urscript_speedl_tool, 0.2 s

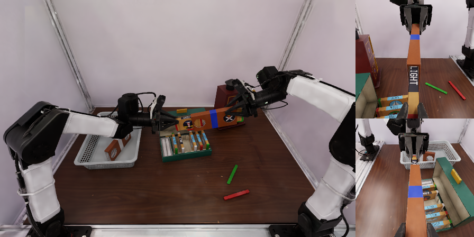R 190 381 514, -91 42 0, 0 0 100, 21. L -10 431 512, 100 7 2, 2 0 -100, 12. Camera 659, 0 63 77, 100 0 0

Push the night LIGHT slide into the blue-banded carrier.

speedl(in_tool([0.002, 0.001, 0.000, 0.00, 0.01, -0.01]), a=5) # right
rq_move(255) # right
speedl(in_tool([0.009, -0.001, 0.024, 0.00, 0.00, 0.00]), a=5) # left
rq_move(255) # left
